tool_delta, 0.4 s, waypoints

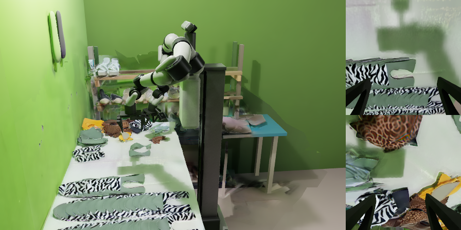R -145 708 1809, -20 97 14, -70 -4 -71, 65. L -202 593 1415, 3 100 0, 99 -3 11, 89. Base. Camera 818, 0 34 94, 100 0 0

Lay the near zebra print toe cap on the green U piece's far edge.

R413406524505488552501 B500500500
